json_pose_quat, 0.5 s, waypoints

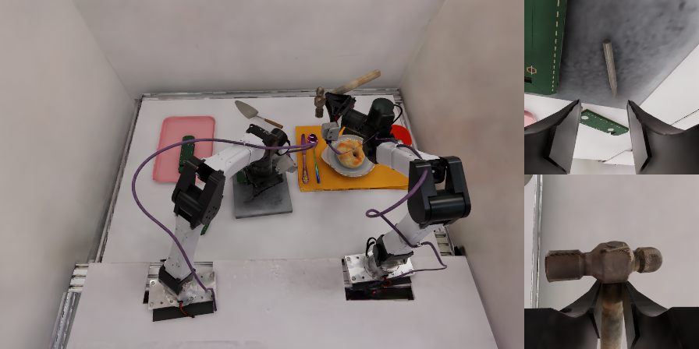R 477 -203 273, 68 73 -6, 9 0 100, 19. L 293 54 74, -3 0 -100, -94 -35 3, 49. Camera -148 63 954, 49 -4 -87, -11 -99 -2
{"right": {"position": [0.477, -0.203, 0.273], "rotation": [0.232, 0.288, 0.668, 0.645], "gripper": 0.019}, "left": {"position": [0.293, 0.054, 0.074], "rotation": [0.010, 0.820, -0.572, -0.014], "gripper": 0.049}}

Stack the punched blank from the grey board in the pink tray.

{"right": {"position": [0.477, -0.203, 0.272], "rotation": [0.235, 0.289, 0.669, 0.644], "gripper": 0.000}, "left": {"position": [0.345, 0.036, 0.084], "rotation": [0.143, 0.731, -0.653, 0.136], "gripper": 0.065}}
